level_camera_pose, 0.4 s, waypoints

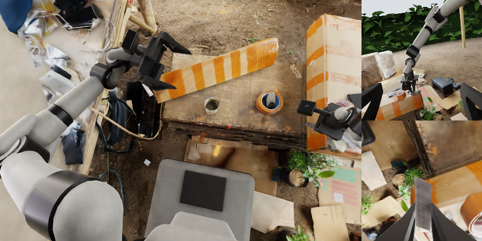R 407 704 146, 1 100 0, 50 0 87, 17. L -45 434 242, 87 -20 -45, -42 19 -89, 89. Camera 919, -9 96 25, 100 10 0
R602676286501600500550500587017 L489608310587480455458519411089

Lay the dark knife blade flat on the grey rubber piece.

R624673277501600500569500572013 L489608310587480455458519411090
